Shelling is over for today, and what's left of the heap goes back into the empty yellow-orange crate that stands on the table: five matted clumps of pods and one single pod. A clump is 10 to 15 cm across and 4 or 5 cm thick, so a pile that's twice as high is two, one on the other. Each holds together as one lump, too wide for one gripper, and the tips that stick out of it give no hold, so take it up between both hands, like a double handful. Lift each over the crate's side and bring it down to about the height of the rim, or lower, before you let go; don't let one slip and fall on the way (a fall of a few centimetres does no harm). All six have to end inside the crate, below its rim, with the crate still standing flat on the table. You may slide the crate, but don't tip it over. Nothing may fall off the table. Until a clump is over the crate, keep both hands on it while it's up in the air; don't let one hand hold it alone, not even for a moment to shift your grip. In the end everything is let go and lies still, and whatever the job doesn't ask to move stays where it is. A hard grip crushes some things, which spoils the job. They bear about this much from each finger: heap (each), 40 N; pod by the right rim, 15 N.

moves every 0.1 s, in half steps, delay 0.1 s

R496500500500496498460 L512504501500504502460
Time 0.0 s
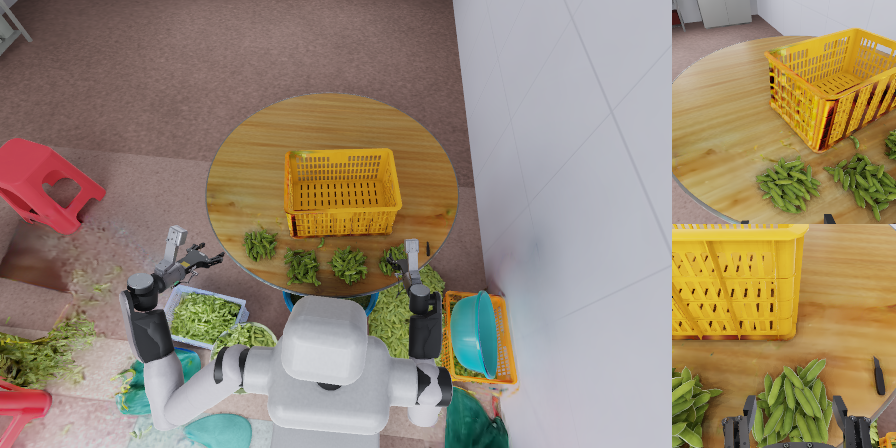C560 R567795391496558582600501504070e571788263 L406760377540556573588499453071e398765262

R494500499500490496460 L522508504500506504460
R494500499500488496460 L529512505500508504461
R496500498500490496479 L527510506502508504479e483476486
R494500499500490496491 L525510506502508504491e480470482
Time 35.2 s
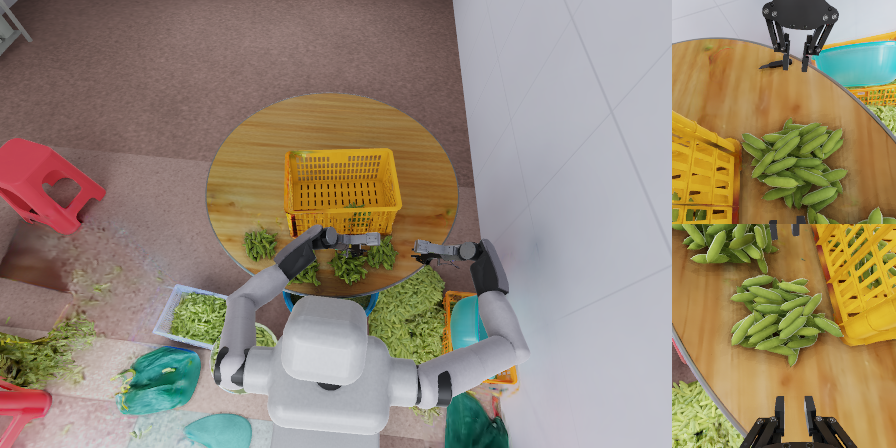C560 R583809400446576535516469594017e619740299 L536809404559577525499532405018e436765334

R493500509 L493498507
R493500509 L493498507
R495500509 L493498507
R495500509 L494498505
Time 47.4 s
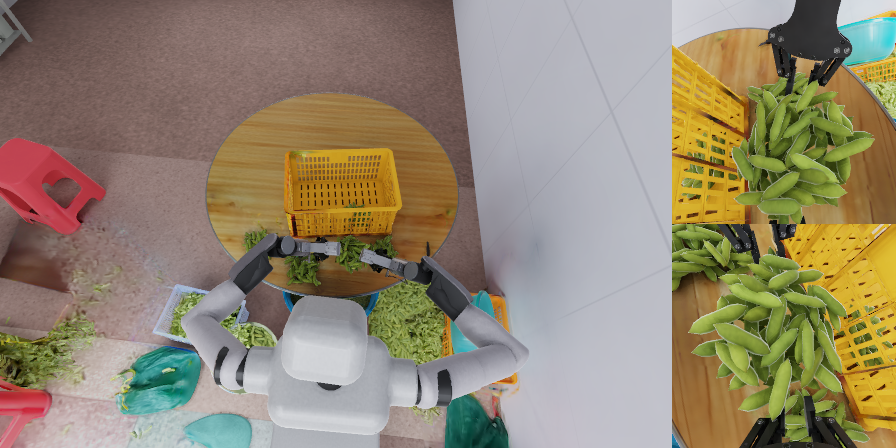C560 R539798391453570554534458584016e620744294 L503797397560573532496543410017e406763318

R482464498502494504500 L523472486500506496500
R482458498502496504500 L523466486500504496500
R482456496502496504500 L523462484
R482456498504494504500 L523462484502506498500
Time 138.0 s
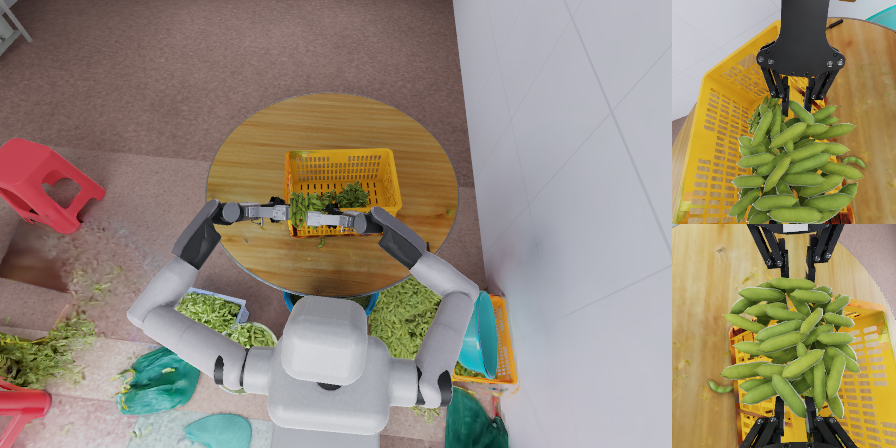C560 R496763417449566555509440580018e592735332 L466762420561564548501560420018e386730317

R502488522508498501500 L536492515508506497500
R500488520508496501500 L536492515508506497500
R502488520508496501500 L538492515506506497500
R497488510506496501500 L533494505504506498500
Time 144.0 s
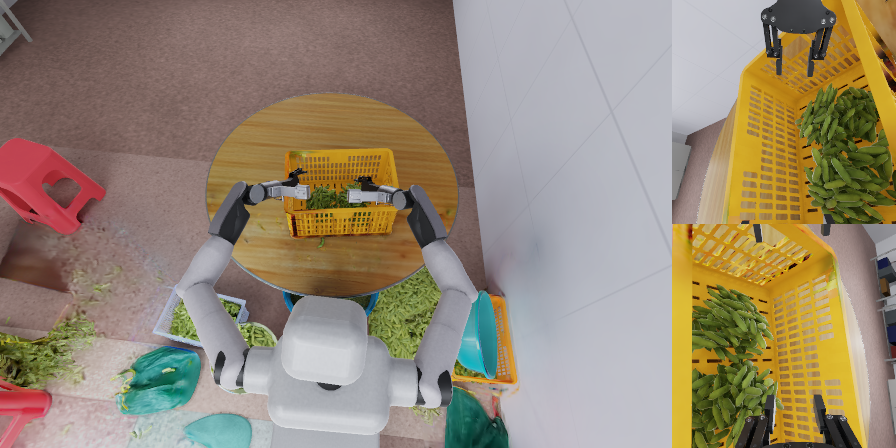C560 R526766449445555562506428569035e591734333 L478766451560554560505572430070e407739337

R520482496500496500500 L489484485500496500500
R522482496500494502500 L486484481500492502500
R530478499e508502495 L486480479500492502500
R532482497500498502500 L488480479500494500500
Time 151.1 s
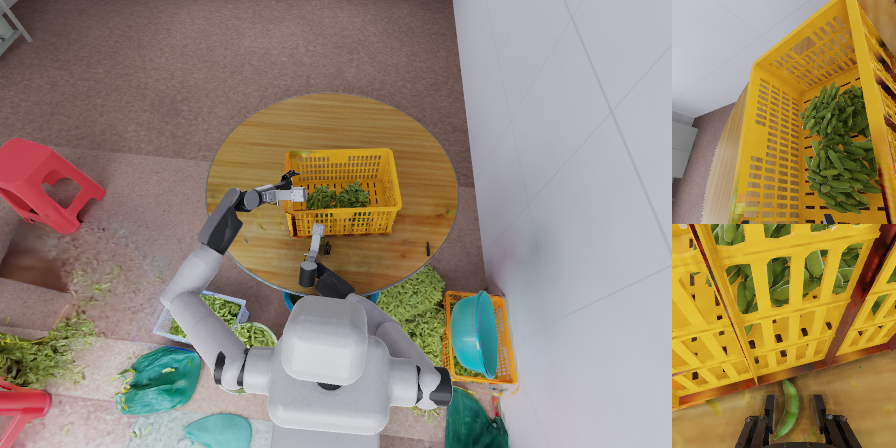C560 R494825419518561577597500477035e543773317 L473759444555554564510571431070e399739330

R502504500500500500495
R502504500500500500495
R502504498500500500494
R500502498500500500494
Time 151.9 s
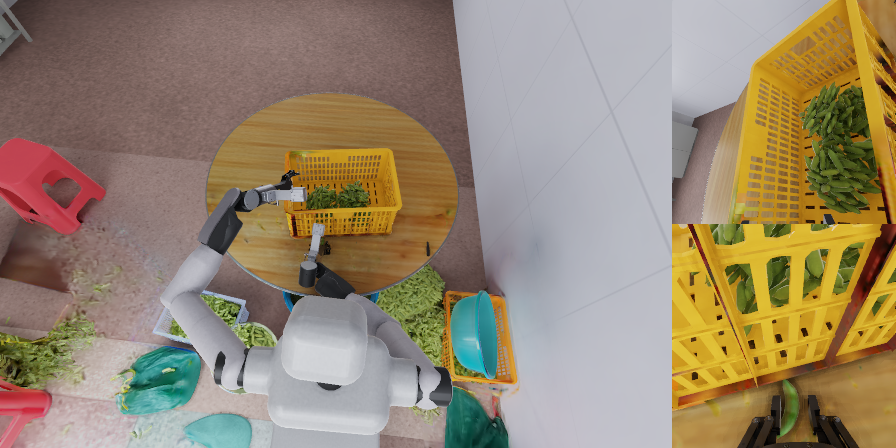C560 R495825419518561577597500477022e543773317 L473759444555554564510571431070e399739330

R500500500500500500494
R502500500500500498494
R502500500500500498494
R502500500500500500494
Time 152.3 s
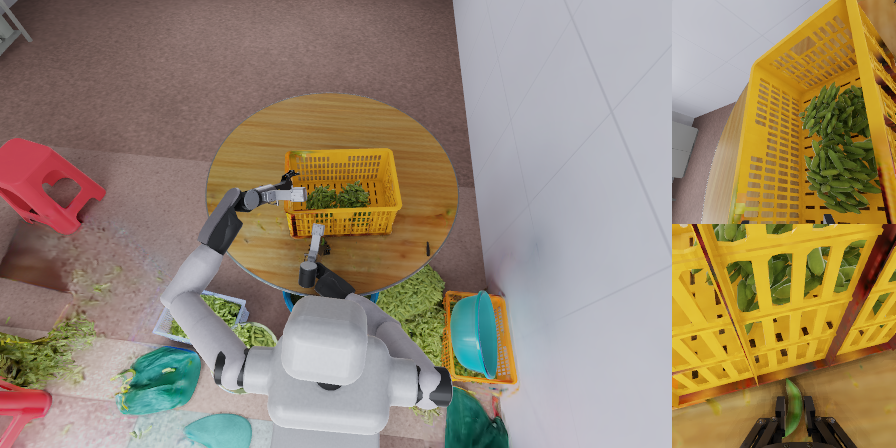C560 R495826419518562577597500478015e543773317 L473759444555554564510571431070e399739330

R500500500500500500495
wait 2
R500500500500500500507
hold
R497480492
R499462486
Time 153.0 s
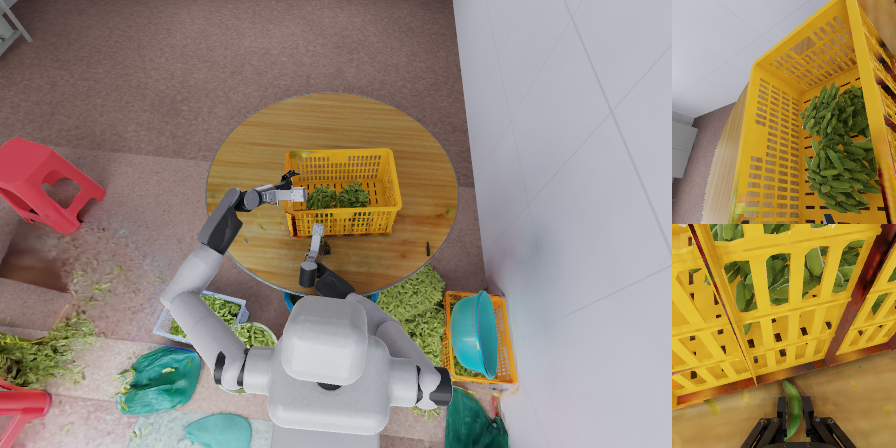C560 R495825418518562576597499477013e544773316 L473759444555554564510571431070e399739330

R493426472
R496404458
R492434475
R495478494
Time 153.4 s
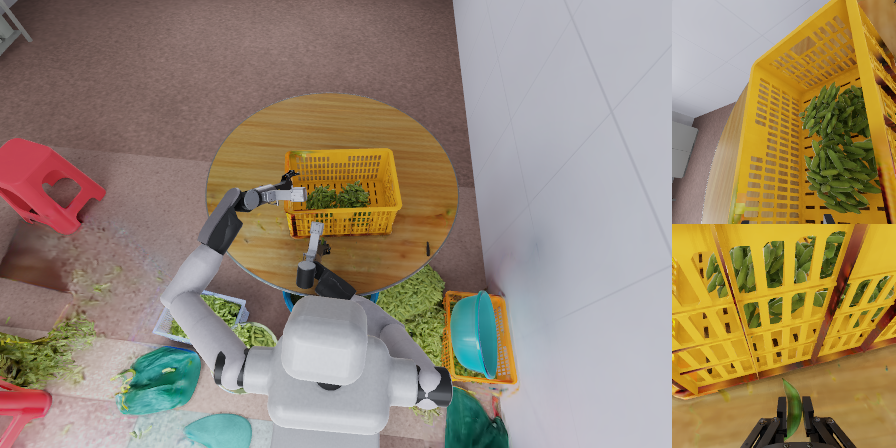C560 R494810412518562577597500478013e547774315 L473759444555554564510571431070e399739330

hold
hold
hold
hold
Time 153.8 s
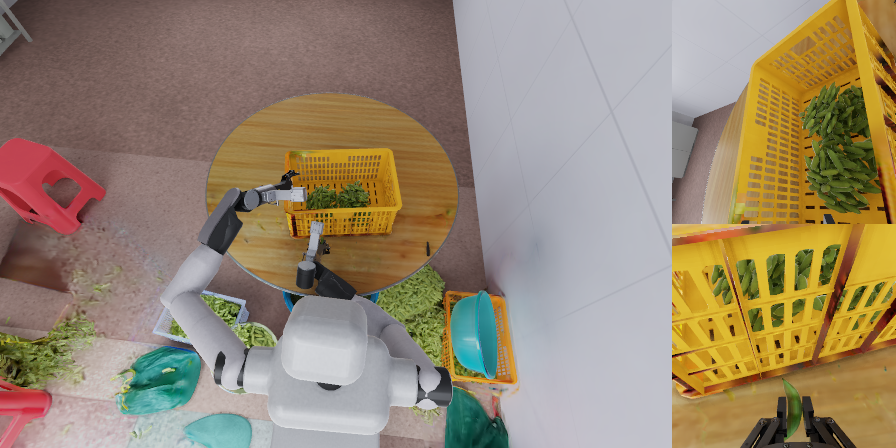C560 R494810412518562577597500478013e550775315 L473759444555554564510571431070e399739330

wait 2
R524464494496486500500
R545426486490472501500
R563402490492470501500
R563400490492470501500
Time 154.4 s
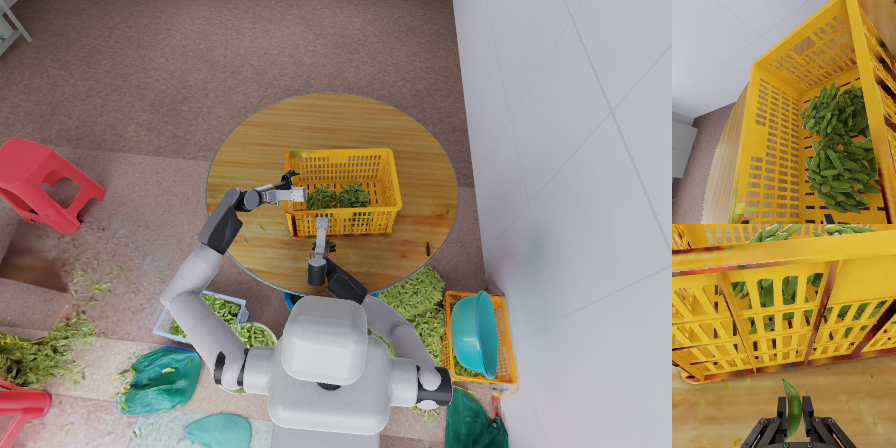C560 R500799409505568574600499495013e559775315 L473759444555554564510571431070e399739330

R564400496492470501500
R564398500492472501500e561480510
R564400518496480500500e620398563
R566402536496486500500
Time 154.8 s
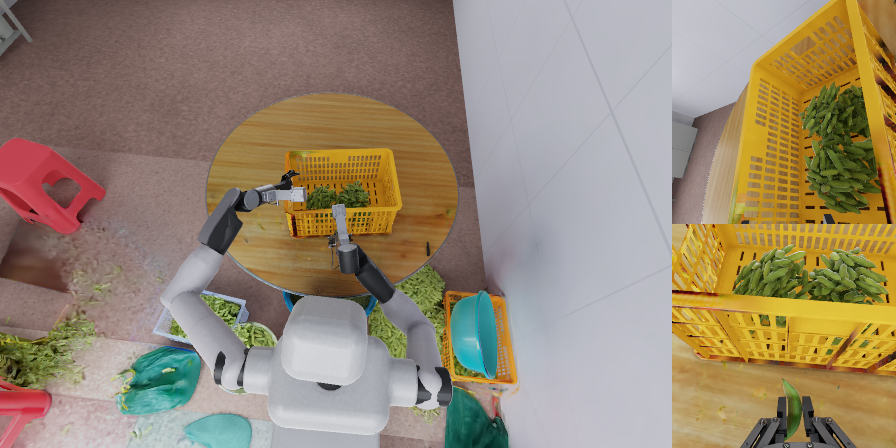C560 R510782406486574566598504517013e574768319 L473759444555554564510571431070e399739330

R583400571505494491500
R563416576
R543448572e523430532
R535468571e521430528
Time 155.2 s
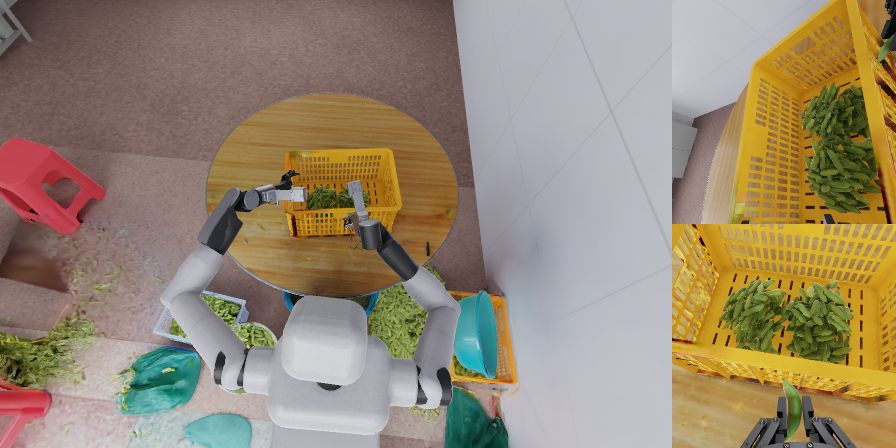C560 R522767420485573566598501521013e586752328 L473759444555554564510571431070e399739330

R537478571
R531488571
R519500571
R514508569e488452525
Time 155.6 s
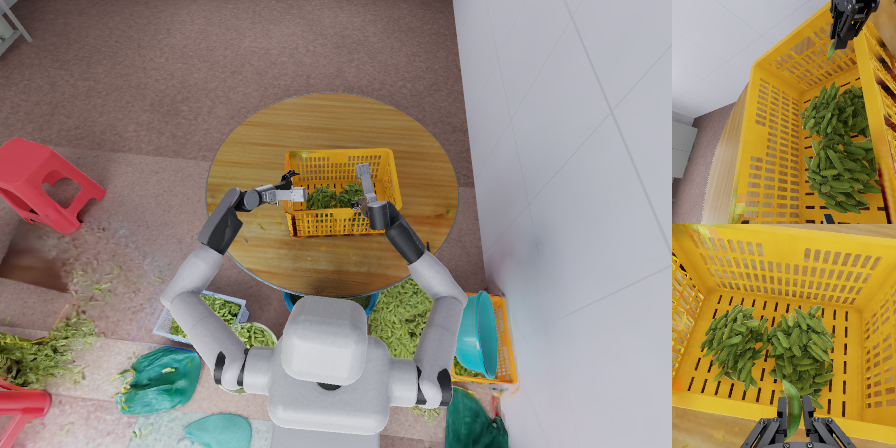C560 R528765435487573567598500520013e587742333 L473759444555554564510571431070e399739330

R508504541e501456516
R514510541
R511526553
R512536561
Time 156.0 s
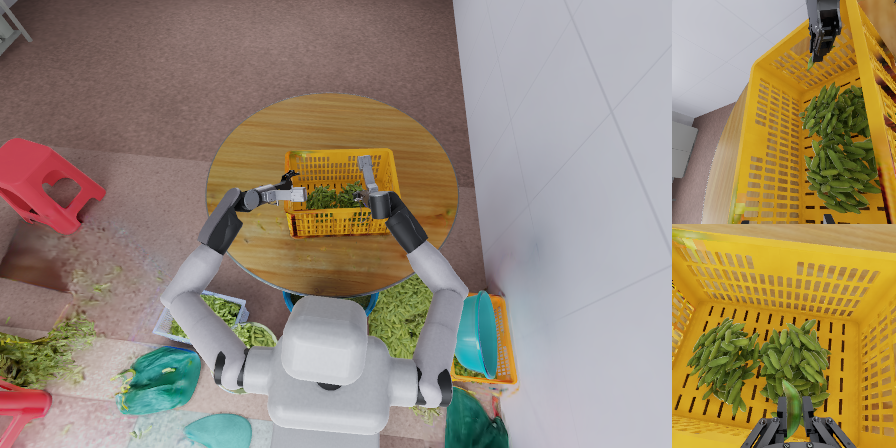C560 R530769445486573567598500520013e584737336 L473759444555554564510571431070e399739330

R505544552
R502554542
R500562538
R497562536
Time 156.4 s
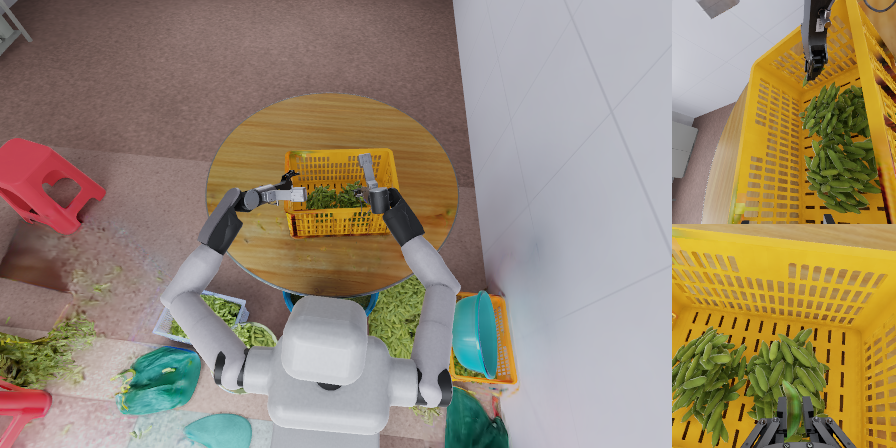C560 R531780454486573567598500520013e577735339 L473759444555554564510571431070e399739330

R495562533
R495564531
R498538518
R499526510
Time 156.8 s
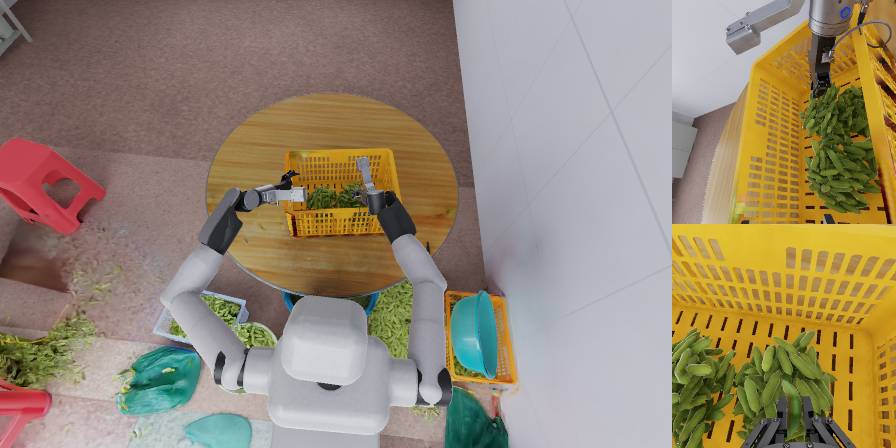C560 R531791460487573567598500519013e569735341 L473759444555554564510571431070e399739330

R499524514
R499518508500500500523
R498504502500500500523
R498500500500500500515
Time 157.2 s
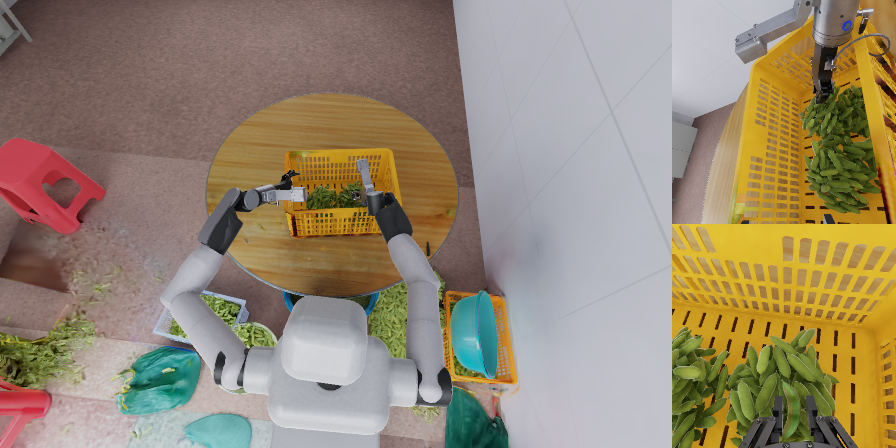C560 R531794461487573567598500519033e565735341 L473759444555554564510571431070e399739330

hold
hold
hold
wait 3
R496462482500500500535
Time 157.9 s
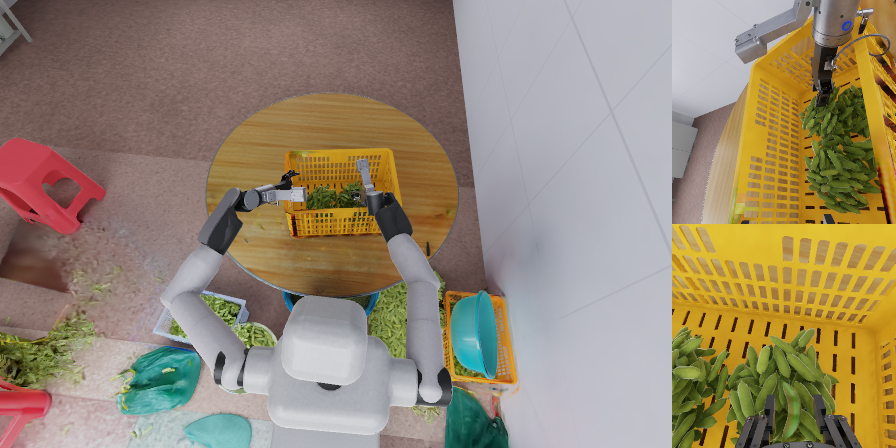C560 R531794461487573567598500519035e567735341 L473759444555554564510571431070e399739330

R497426466500500500535
R496404462502498502523
R498404462502498500506
R498402462
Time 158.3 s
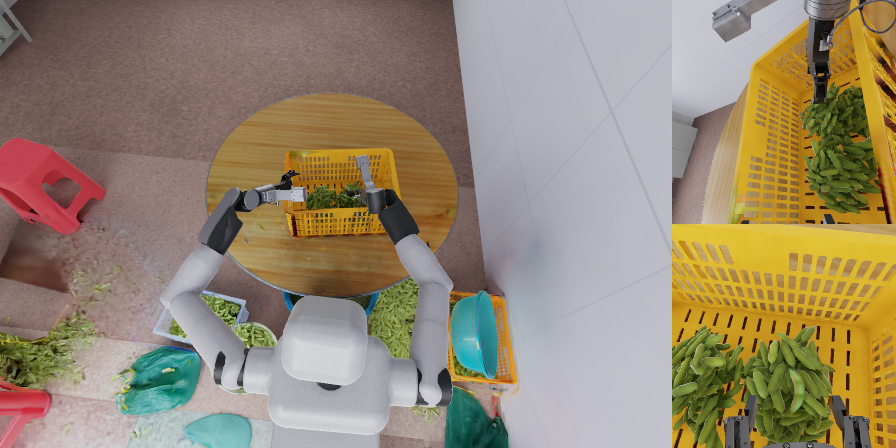C560 R530779453487574566598500519069e576735339 L473759444555554564510571431070e399739330

R498400462
R500438480
R500476496
R504498500
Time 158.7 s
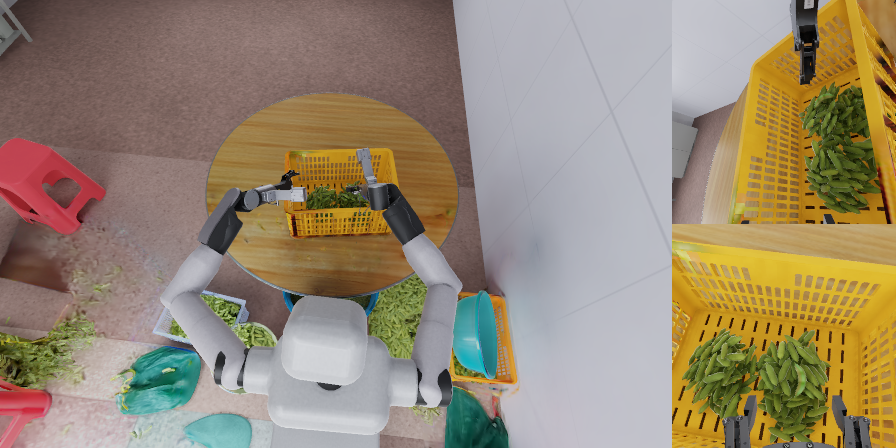C560 R529766449487573567598500520069e580733338 L473759444555554564510571431070e399739330

R504500500
R504500500
R504500500
hold
hold
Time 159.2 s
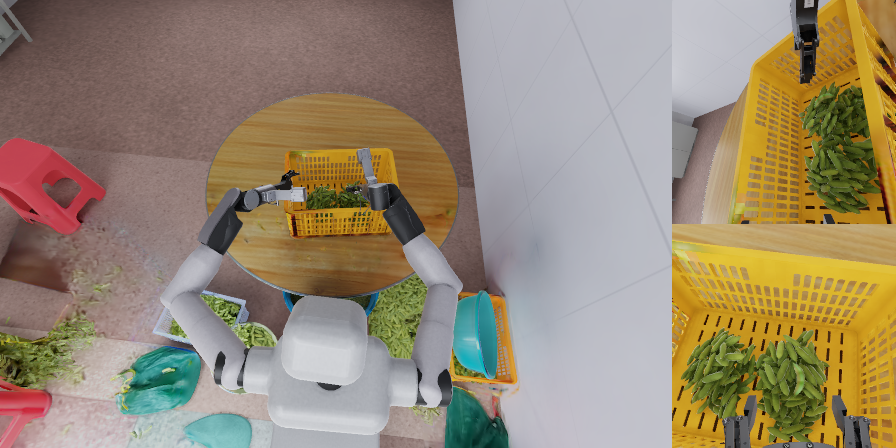C560 R529766449487573567598500520069e580733338 L473759444555554564510571431070e399739330

hold
hold
hold
hold
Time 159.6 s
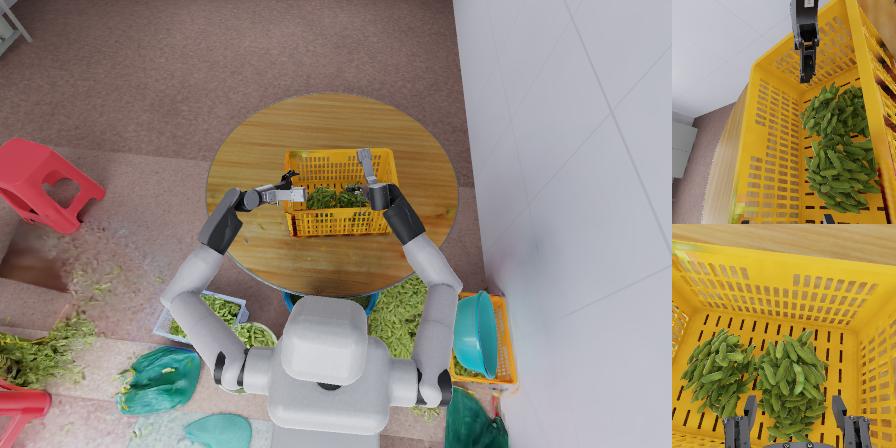C560 R529766449487573567598500520069e580733338 L473759444555554564510571431070e399739330

hold
hold
hold
hold
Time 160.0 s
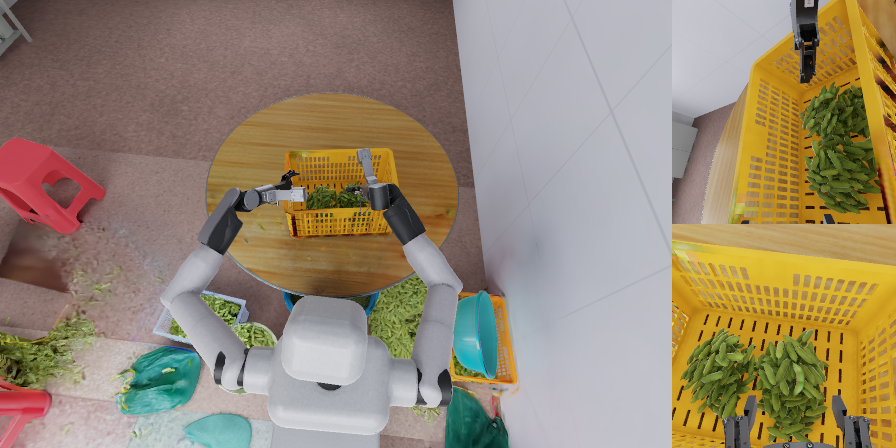C560 R529766449487573567598500520069e580733338 L473759444555554564510571431070e399739330

hold
hold
hold
hold
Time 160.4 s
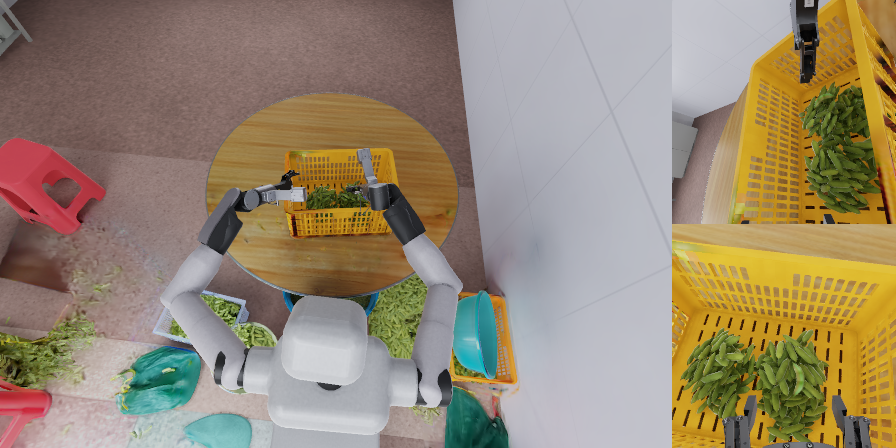C560 R529766449487573567598500520069e580733338 L473759444555554564510571431070e399739330

done
